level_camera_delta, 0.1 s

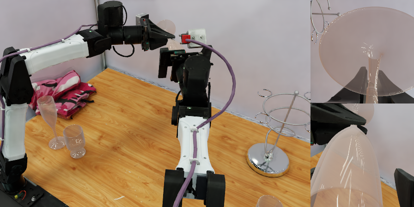R 65 409 729, -14 -23 96, 99 1 15, 80. L 47 399 832, 99 2 13, 2 -100 1, 10. Camera 820, 0 62 78, 100 0 0

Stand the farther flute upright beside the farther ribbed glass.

R498492500504501501499 L500500500500500500490
